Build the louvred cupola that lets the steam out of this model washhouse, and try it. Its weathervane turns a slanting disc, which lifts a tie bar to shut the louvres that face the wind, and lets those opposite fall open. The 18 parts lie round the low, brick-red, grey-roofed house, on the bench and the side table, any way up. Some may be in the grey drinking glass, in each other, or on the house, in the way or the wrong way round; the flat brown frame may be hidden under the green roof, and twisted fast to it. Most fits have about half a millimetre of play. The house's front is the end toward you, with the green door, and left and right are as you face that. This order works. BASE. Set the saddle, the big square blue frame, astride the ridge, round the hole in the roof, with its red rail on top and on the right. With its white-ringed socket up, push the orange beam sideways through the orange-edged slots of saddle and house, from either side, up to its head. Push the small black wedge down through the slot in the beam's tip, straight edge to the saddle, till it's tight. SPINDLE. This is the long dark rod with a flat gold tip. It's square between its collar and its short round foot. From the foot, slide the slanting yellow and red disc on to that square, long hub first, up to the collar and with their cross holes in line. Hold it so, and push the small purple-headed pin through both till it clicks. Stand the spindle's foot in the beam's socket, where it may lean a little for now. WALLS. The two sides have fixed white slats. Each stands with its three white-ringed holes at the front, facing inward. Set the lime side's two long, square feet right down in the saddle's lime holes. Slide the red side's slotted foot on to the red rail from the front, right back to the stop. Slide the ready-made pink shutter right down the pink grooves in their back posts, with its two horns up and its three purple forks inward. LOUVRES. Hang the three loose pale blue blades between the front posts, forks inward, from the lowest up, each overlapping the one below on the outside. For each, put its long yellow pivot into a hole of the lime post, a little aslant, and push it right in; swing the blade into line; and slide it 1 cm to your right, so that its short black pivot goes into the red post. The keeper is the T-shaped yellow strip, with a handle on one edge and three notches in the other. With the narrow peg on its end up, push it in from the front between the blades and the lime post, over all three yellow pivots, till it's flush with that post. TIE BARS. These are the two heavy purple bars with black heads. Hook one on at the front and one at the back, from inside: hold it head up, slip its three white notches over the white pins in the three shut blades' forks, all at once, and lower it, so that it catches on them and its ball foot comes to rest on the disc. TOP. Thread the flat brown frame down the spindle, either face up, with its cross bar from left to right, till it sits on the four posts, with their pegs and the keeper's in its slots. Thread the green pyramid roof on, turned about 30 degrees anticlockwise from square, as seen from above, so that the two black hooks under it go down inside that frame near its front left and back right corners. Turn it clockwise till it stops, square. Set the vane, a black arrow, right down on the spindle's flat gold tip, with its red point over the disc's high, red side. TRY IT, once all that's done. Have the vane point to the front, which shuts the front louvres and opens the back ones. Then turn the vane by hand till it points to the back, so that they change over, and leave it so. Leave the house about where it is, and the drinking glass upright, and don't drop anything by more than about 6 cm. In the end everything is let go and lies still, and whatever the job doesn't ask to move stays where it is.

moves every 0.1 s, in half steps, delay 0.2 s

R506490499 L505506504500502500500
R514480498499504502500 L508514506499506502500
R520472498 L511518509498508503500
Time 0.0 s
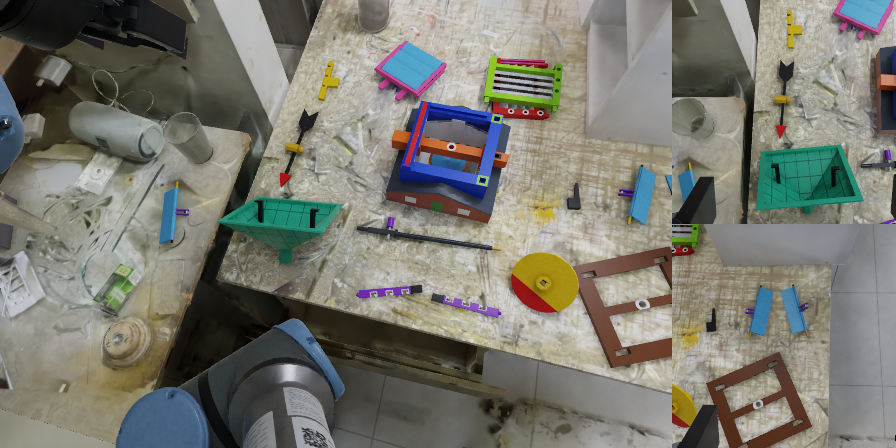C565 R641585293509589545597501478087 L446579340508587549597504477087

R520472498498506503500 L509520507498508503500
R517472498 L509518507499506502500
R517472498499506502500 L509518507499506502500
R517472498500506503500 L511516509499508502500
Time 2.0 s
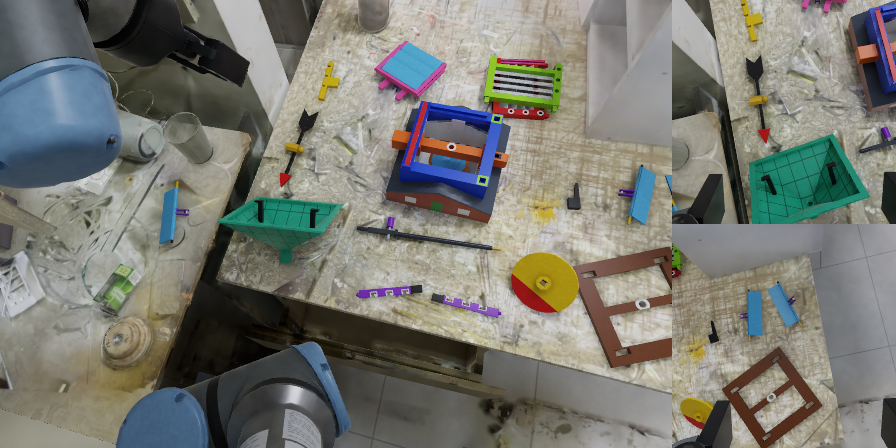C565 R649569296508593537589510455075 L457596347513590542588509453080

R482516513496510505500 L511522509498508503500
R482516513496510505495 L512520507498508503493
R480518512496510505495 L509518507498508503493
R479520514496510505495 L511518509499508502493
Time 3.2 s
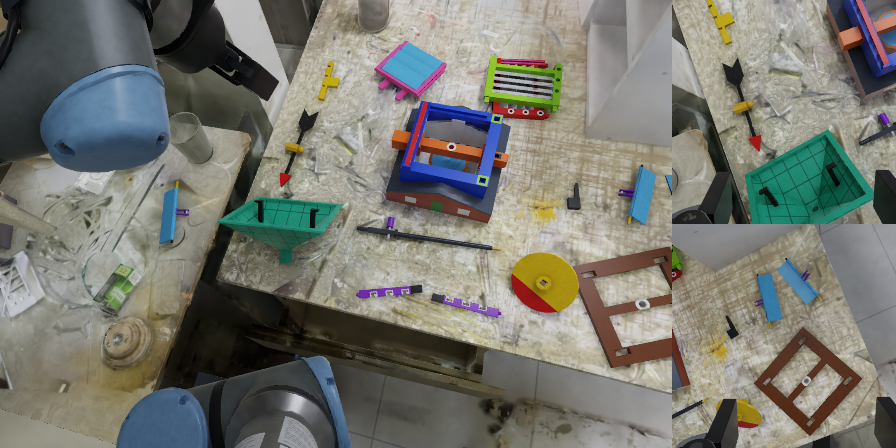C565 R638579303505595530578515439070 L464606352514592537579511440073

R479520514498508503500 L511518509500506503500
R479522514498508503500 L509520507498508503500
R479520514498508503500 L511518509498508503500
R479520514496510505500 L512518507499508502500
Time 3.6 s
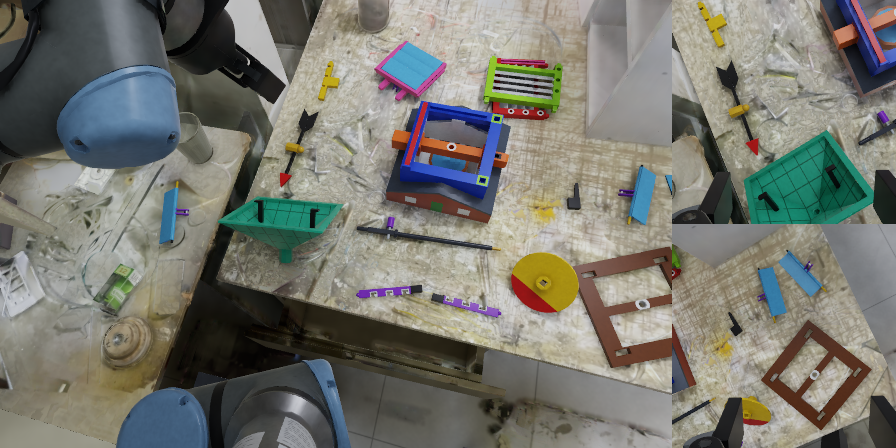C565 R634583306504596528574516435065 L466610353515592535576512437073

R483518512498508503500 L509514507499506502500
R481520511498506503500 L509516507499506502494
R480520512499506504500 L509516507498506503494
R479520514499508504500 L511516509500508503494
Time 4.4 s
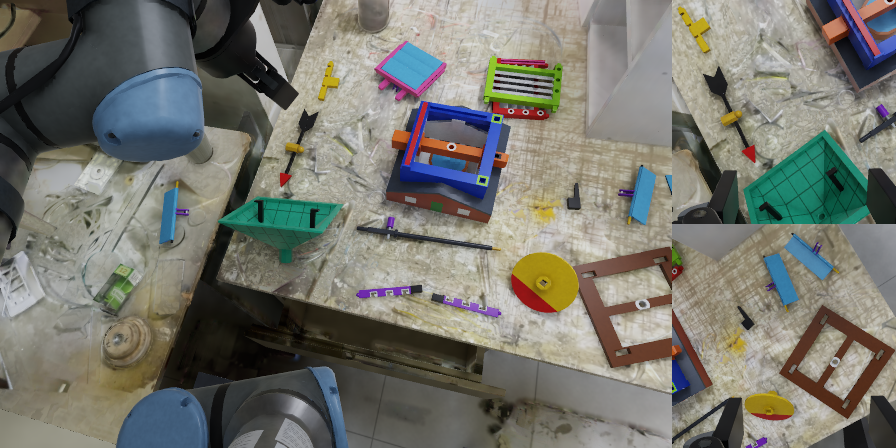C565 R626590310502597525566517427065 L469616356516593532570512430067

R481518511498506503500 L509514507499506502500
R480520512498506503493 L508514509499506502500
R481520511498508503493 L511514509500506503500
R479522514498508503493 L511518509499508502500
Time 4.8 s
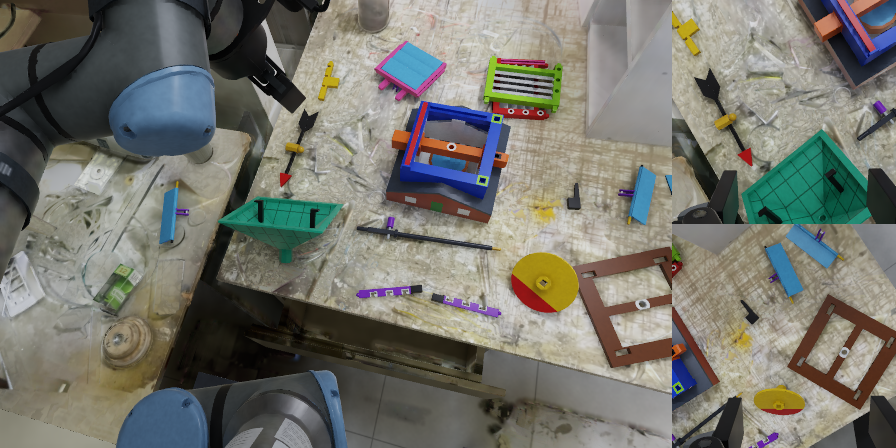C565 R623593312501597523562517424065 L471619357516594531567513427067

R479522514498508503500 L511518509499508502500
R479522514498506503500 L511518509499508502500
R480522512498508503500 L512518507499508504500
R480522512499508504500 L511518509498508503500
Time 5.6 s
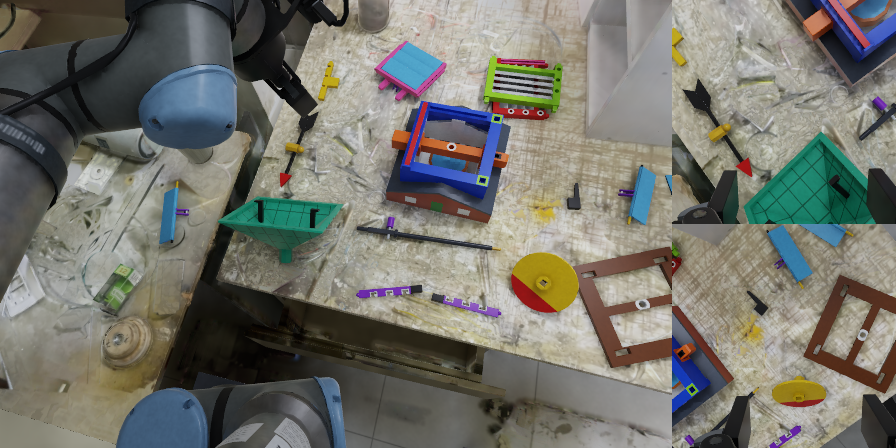C565 R615601317498598520554518418058 L475625360516595528560513421067

R479522514499508504500 L510516510499508502500
R477522513498508503500 L510516510499508502500
R477522513498506503500 L513516510499508502500
R477524513498506503500 L511516509500508503500
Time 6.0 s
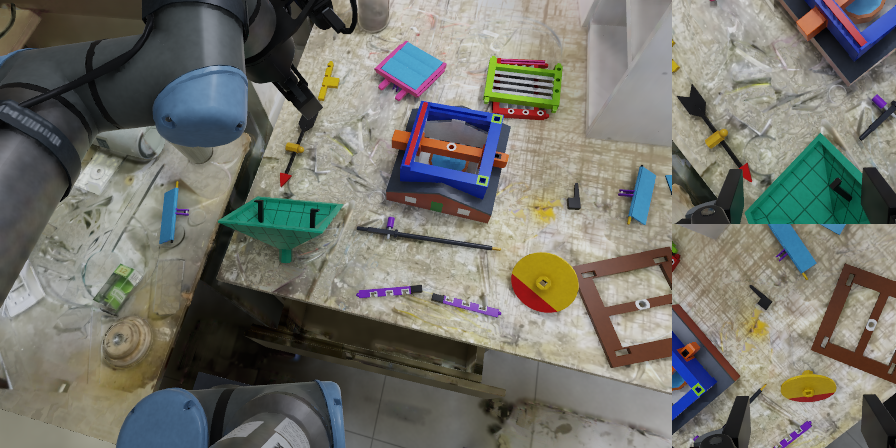C565 R612605319497598519549518415058 L477628361516595526556513418062

R483520512498506503500 L509514507500506503500
R483520512498506503492 L509514507499506502500
R481520511498506503492 L509518507498506503500
R477522513499506504493 L511518509499508502500
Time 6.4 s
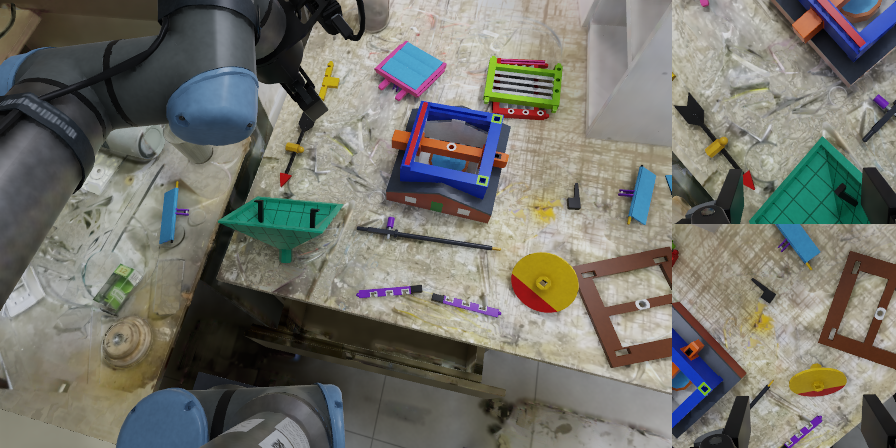C565 R608609321496598517546517413058 L479631362515596525552513416062

R477522513499508504500 L511516509500508503500
R479522514498508503500 L511516509499508502500
R480522512498508503500 L511518509498508503500
R480522512498506503500 L510516510498508503500
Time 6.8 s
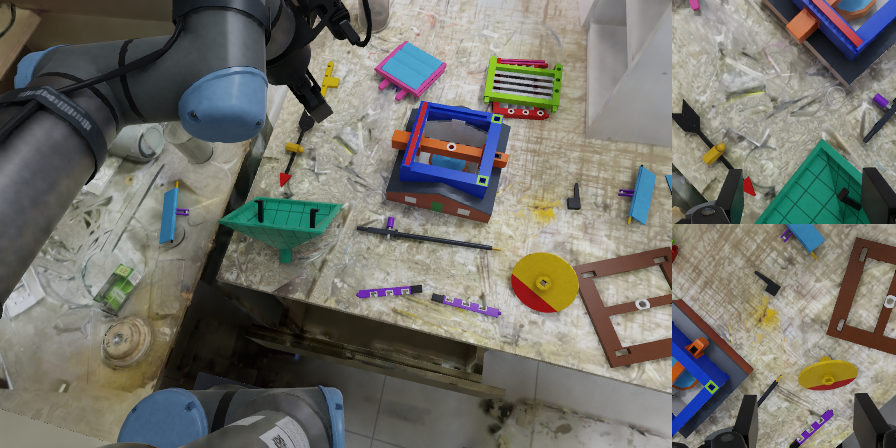C565 R604612323494598517541518411051 L481635364515596523548513413062

R481520511499506504500 L509514507499506502500
R480520512498506503500 L511514509499506502494
R480520512498506503500 L511516509499506502494
R477522513498506503500 L513518510499508502494
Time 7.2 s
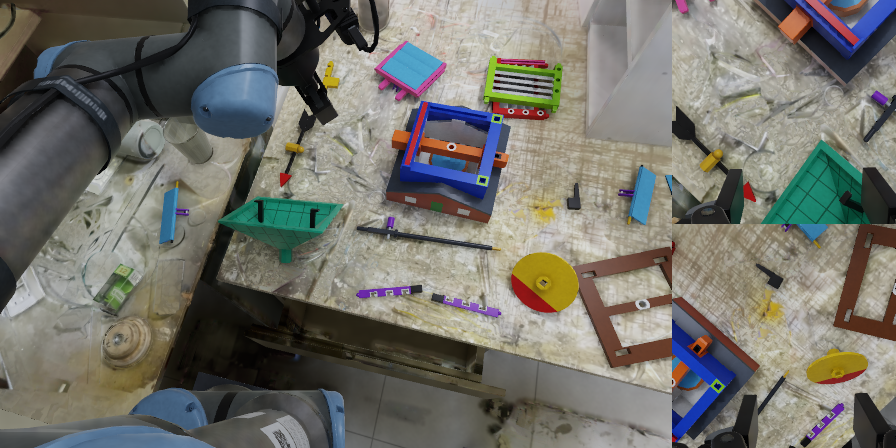C565 R601616325493598516537517409051 L482637365515597521544513411062

R478522511498506503500 L510516510500508503500
R478522511498508503500 L511516509500508503500
R479522514498508503500 L511516509499508504500
R479524514499506504500 L511516509499508502500
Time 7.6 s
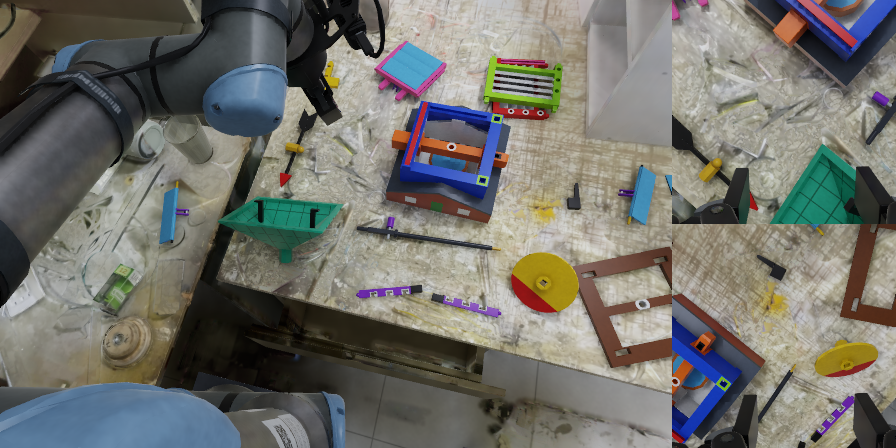C565 R597620328491599514533516407051 L485641367514597520539513409056

R481520511499504504500 L510514510499508502500
R480520509498506503493 L509514507499506502500
R480520509498506503493 L511516509499506502500
R477524513498508503493 L511516509499508502500
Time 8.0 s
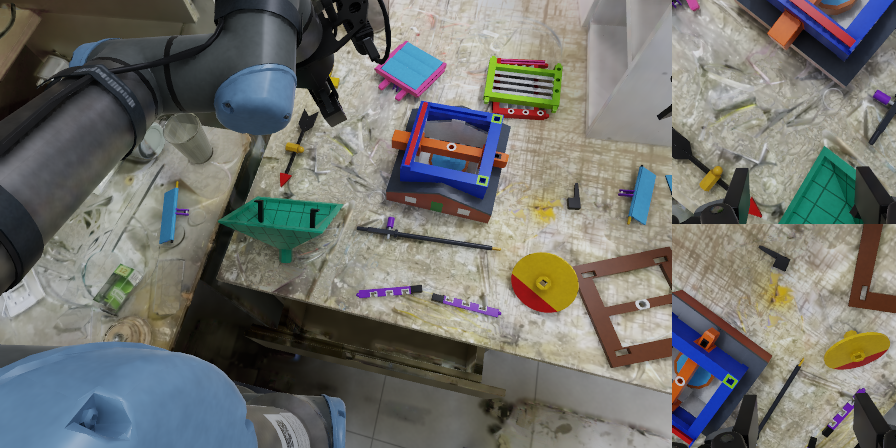C565 R593624330490599514529516406051 L486644368514597518535512407056

R480522512499506504500 L510516510499508502500
R479522514498508503500 L513516510500508503500
R480522512498506503500 L513518510500508503500
R477524513498506503500 L513518510498508503500
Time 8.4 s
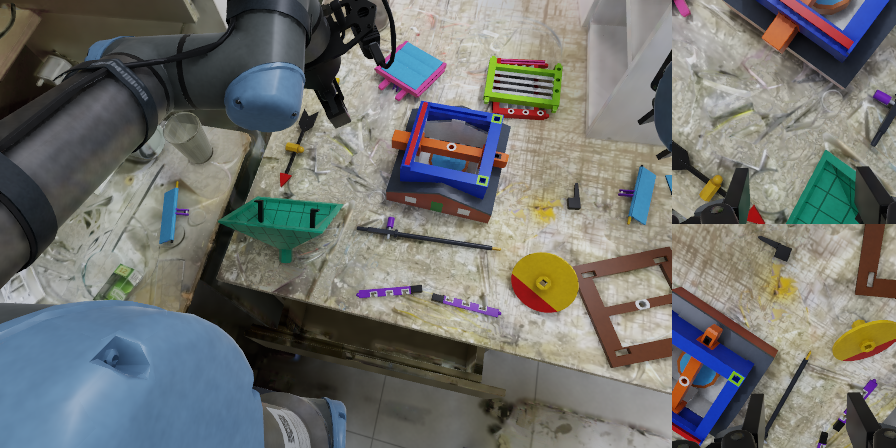C565 R590628332488598513524516404044 L488647369514598517531512406056

R481520511498506503500 L508514509498506503500
R480520509498506503500 L509514507499506502494
R481520511498506503500 L509516507499506502494
R477522513499506504500 L511518509499508502495
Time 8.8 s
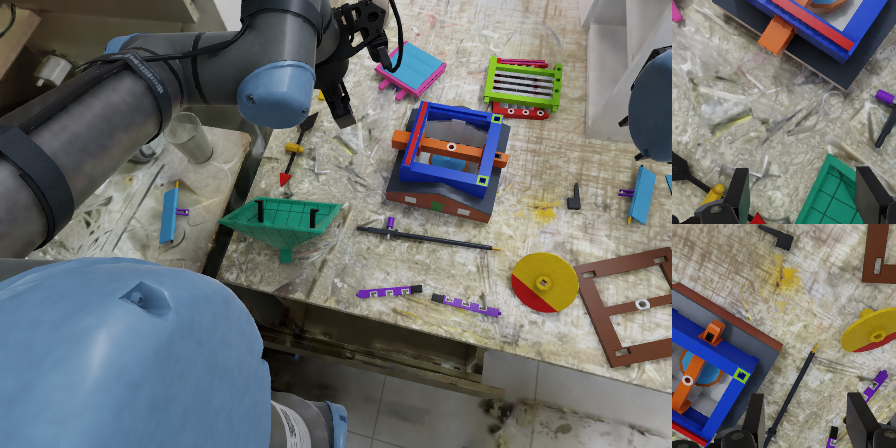C565 R586631334487598512520514403044 L490650371513598515526512404056

R477522513499506504500 L511518509498508503500
R477522513498506503500 L511516509500508503500
R478524511498506503500 L513516510499508502500
R480524512498508503500 L511516509499508502500
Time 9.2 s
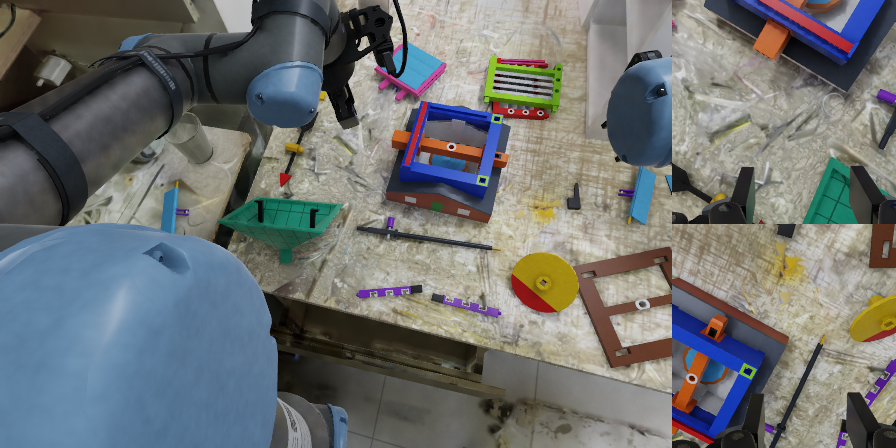C565 R582635336485598511516514402044 L492653372512598514522511403051

R481520511499506504500 L509516507499506502500
R481520511498506503500 L509516507499506502500
R480520509498506503500 L511516509500506503500
R477522513498506503500 L511518509498508503500
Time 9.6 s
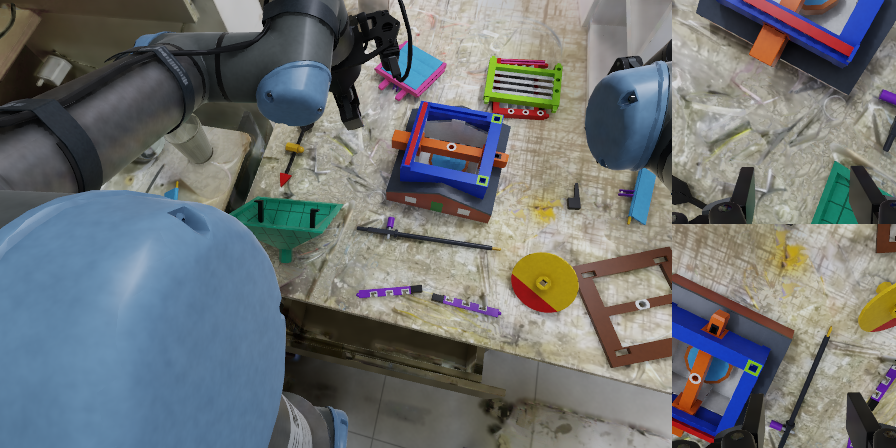C565 R579639338483598511512513402044 L494656373512598513518510402051

R477522513498506503500 L511518509498508503500
R477524513498506503500 L510518510498508503500
R478524511498506503500 L511518509500508503500
R478522511498506503500 L511516509500508503500
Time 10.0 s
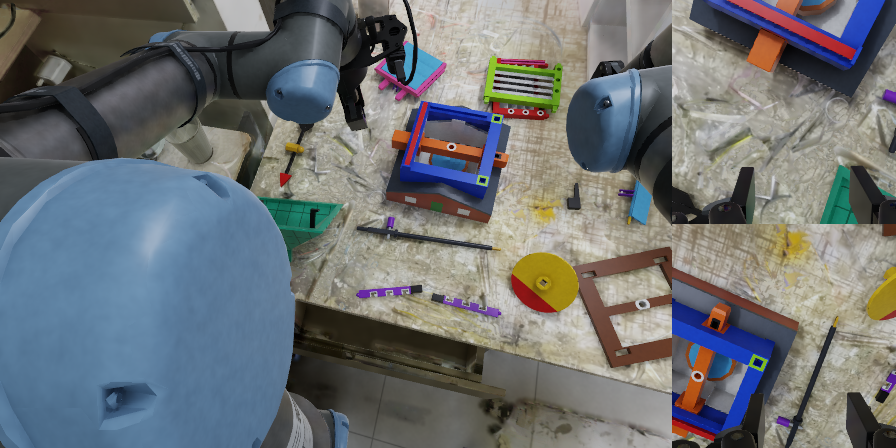C565 R575643340482598510507511401044 L496659375511599511513509401051

R481520511499506502500 L511514509499506502500
R481520511499506502500 L511514509499506502500
R481522511499506504500 L509516507499506502500
R478522511498506503500 L511518509499508502500
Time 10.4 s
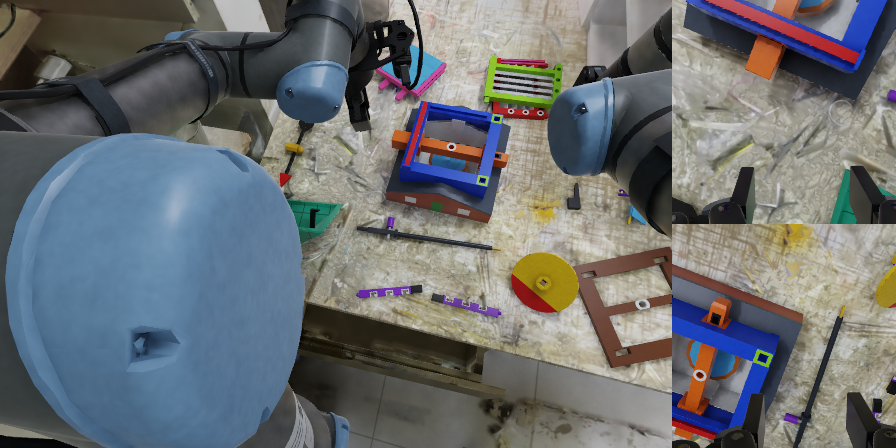C565 R571647342481598510503510401044 L498662376510599510509509401051

R478522511498506503500 L511518509498508503500
R478522511498506503500 L513518510498508503500
R480522512499506504500 L511518509498508503500
R477524513498506503500 L511518509499508502500
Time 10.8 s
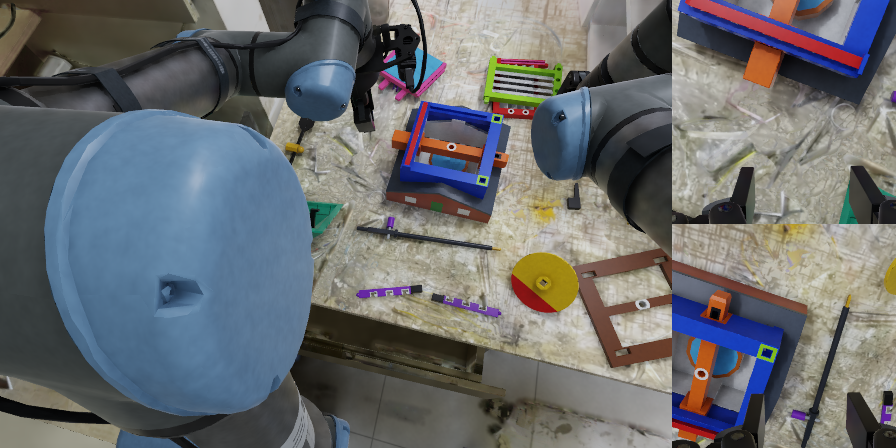C565 R567651345479597509499509400044 L500665377509599508504508400051

R481520511498506503500 L509516507499506502500
R481520511498506503500 L509516507500506503500
R480518512499506504500 L511516509500508503500
R477522513499506502500 L511518509499508502500
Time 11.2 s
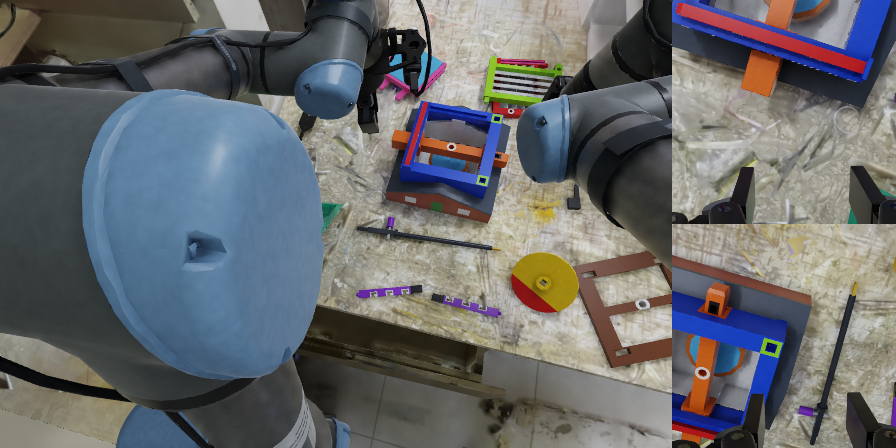C565 R564655346477597509495508400044 L501668379508599507499507400051

R478524511498506503500 L510516510499508502500
R478524511498506503500 L511518509499508502500
R478524511498506503500 L512518507498508503500
R477522513498506503500 L513518510498508503500
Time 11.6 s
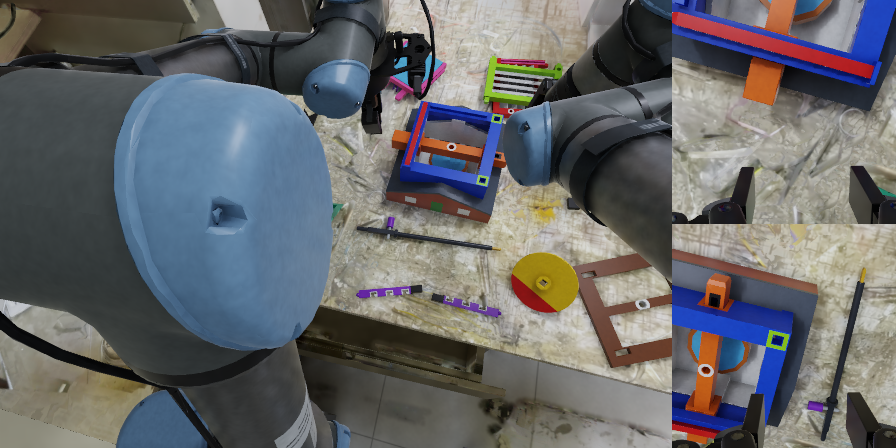C565 R560659348475597508491506401044 L503671380507600506494507400051

R481520511499506502500 L509514507499506502500
R483518512499506504500 L509516507499506502500
R480518512500506503500 L509516507499506502500
R478524511498506503500 L511520509498508503500
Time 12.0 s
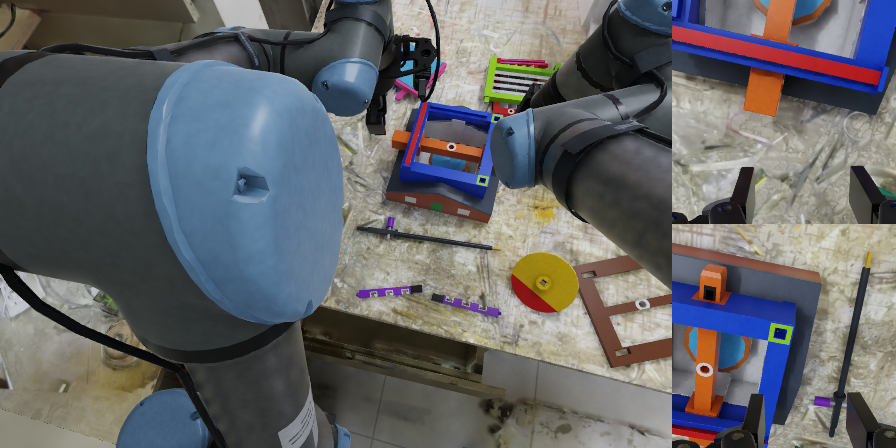C565 R556662351474596508487505401044 L505674381506600505490506401051

R477522513498506503500 L511518509499508502500
R480524512498506503500 L511518509499508502500
R479520514499506504500 L511518509499508502500
R477522513500506503500 L511518509499508504500
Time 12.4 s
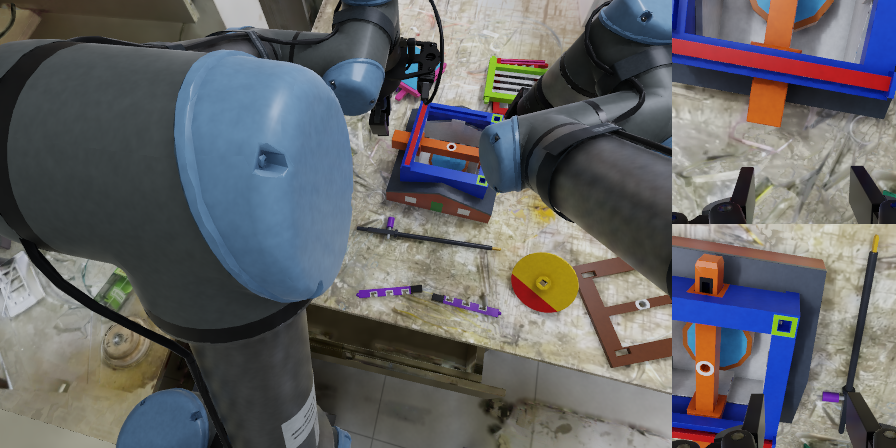C565 R553667353472596508483503401044 L507678383505600504485504401051

R481518511499506502500 L509516507499506504500
R481520511499506502500 L511514506499506502500
R481520511498506503500 L509514507499506502500
R477522513499504504500 L511516506499506502500
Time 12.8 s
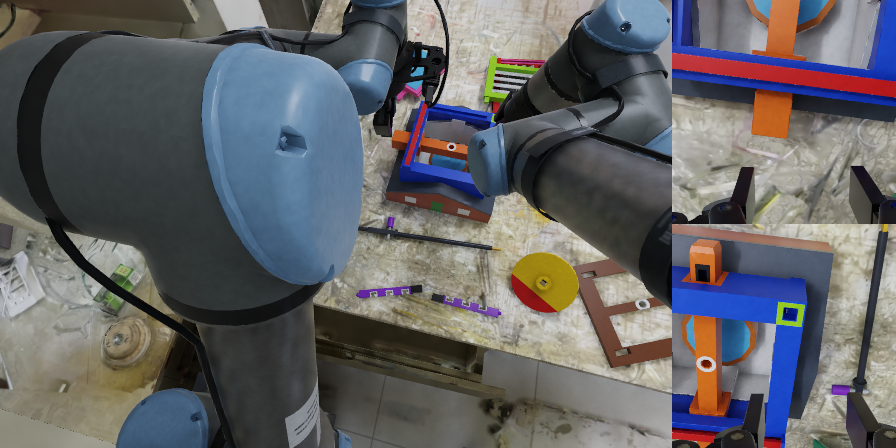C565 R549670354472596508479502402044 L509680384503600503481503402051

R477520513498504503500 L508516506499506502500
R480520512499504502500 L508514506499506502500
R483518512499506502500 L508512506
R484516510 L508510506499504502500
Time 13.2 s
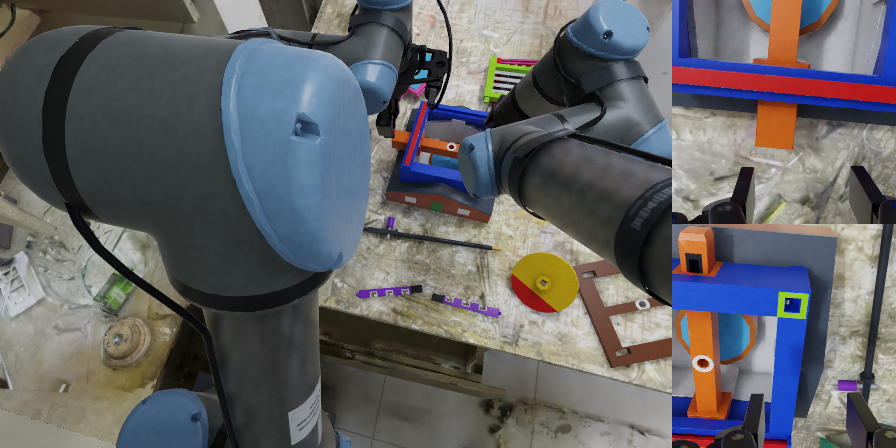C565 R545674356470595508476500403044 L510683385502600502477502403051

R485514509498504503500 L506510505
R485512509 L506508505499504502500
R489510507 L504508501
R491508505502502501500 L505508504499504502500
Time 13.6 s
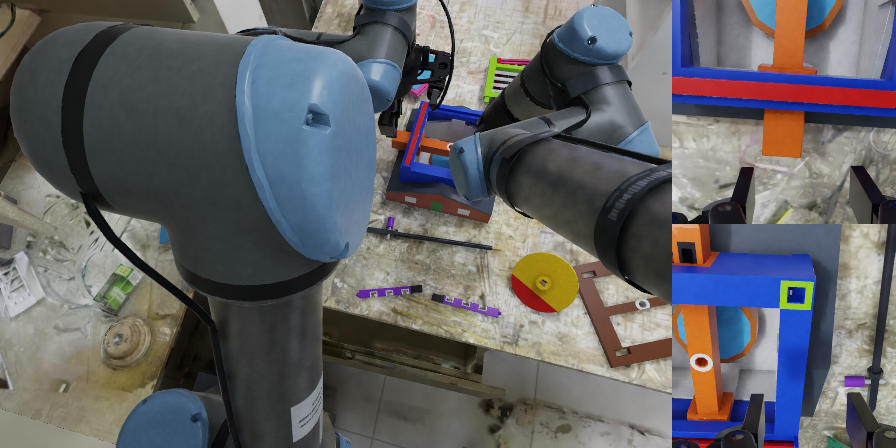C565 R543677358469595507474499404044 L511685386502600501476502403051

R491508505502504501500 L505508504
R491510505 L505508504499504502500
R492510504499502502500 L503508502
R493508505 L505508504500504500500
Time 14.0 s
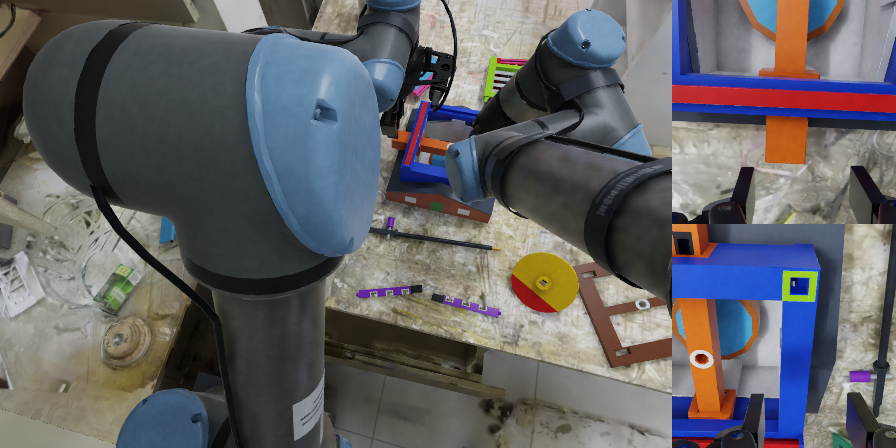C565 R541679359468594509472499404044 L512686386501600501474501403051

R493506505 L505506504
R493506505500502500500 L505504504500504500500
R493504505 L503504502
R495504503 L503506502
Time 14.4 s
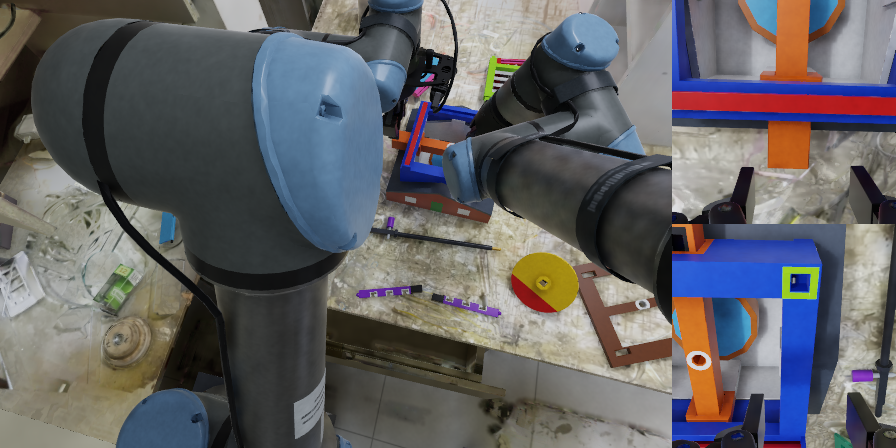C565 R540680359468594508472499404044 L513687387501600501472501404051

R495504503499502502500 L503506502
R495504503 L503504502499502502500
R495504503 L503504502
R498504503 L502504501
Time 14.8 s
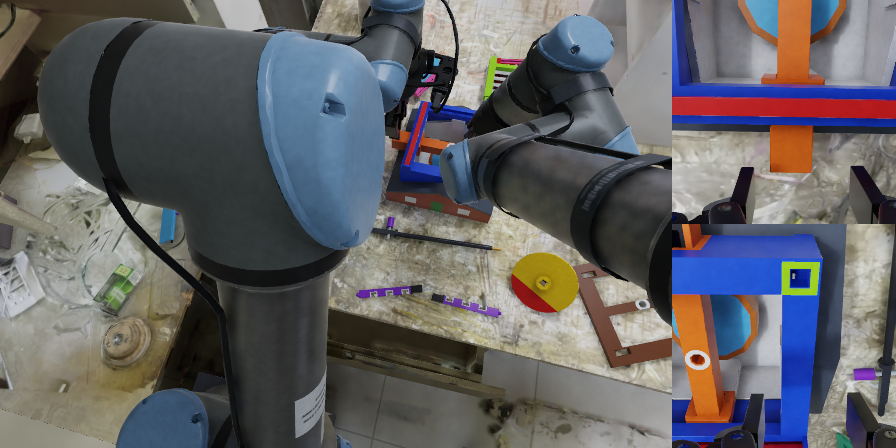C565 R539681360467594508470498405044 L513688387501600501471501404051

R496504505 L502504501
R495504503 L503504502
R495502503 L503504502500502500500
R495504503 L503504502
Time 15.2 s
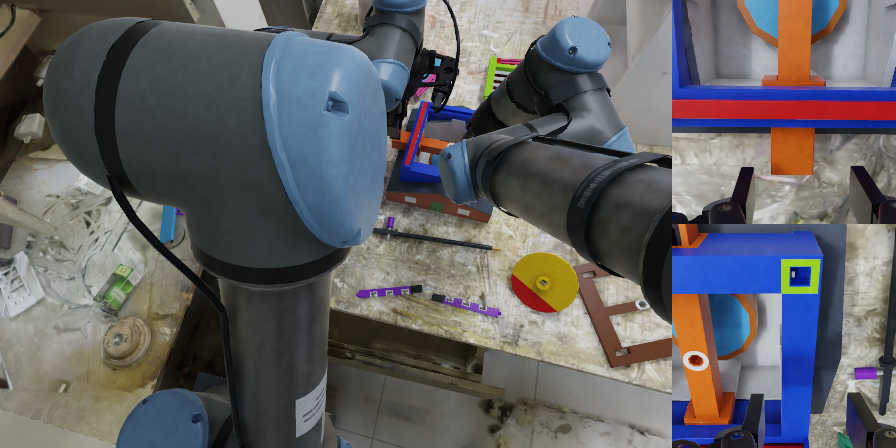C565 R539682360467594508470498405044 L514688387500600500471500404051

R498504503500502500500
R496504505 L500504503502502501500
R498502503 L502502501
hold
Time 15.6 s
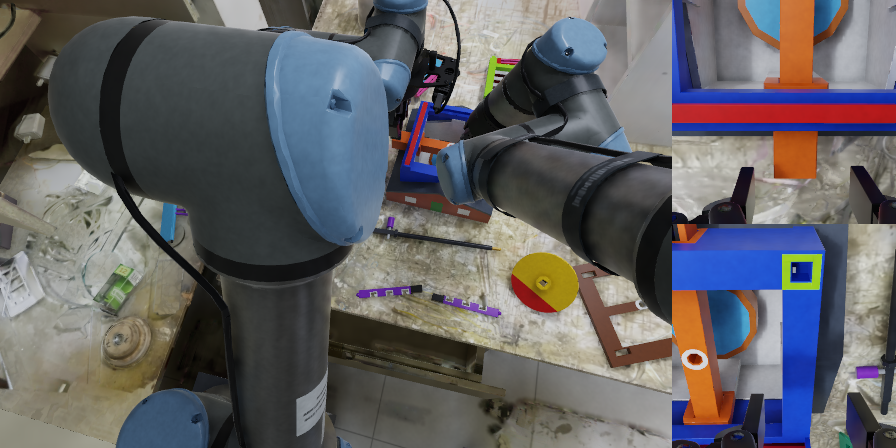C565 R538682361467594508469498405044 L514689388500600500470500405051

hold
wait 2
L500510500
L500518500
L502522501
